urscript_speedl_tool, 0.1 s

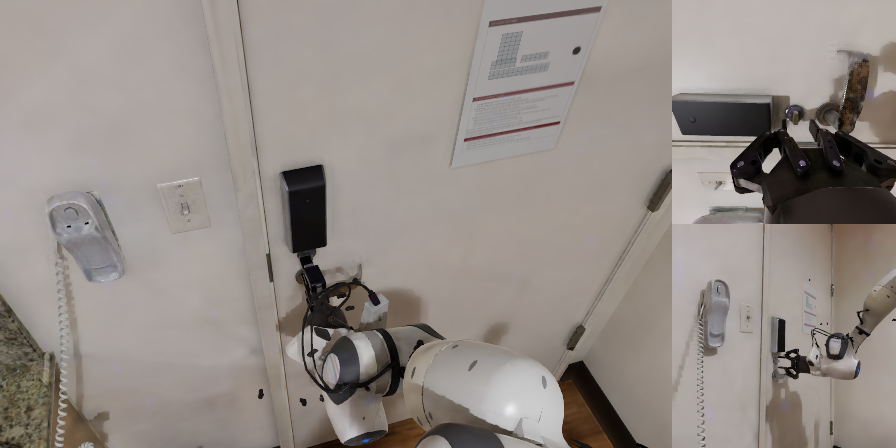R -55 835 663, -30 0 95, 1 100 0, 44. Camera 950, 0 73 68, 100 0 0

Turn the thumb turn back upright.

speedl(in_tool([-0.001, -0.001, 0.005, 0.00, 0.00, 0.00]), a=5)
rq_move(129)
